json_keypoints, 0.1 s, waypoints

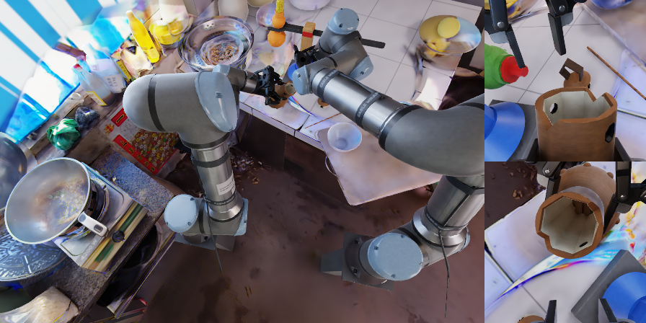R 616 -15 188, 18 23 -96, 81 51 28, 38. L 584 67 141, 35 -72 -60, -92 -15 -36, 58. Camera -108 3 973, 38 19 -91, 21 -97 -11
{"right": {"points": [594.8, -43.2, 302.8, 592.6, -30.2, 180.0, 640.2, -0.4, 196.2]}, "left": {"points": [541.9, 153.3, 213.2, 547.9, 61.3, 127.0, 620.1, 73.3, 154.8]}}

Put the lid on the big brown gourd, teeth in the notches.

{"right": {"points": [640.4, -87.1, 257.4, 637.1, -104.6, 135.3, 664.5, -54.3, 140.9]}, "left": {"points": [542.8, 153.5, 213.8, 566.6, 65.0, 134.0, 602.2, 70.7, 147.6]}}
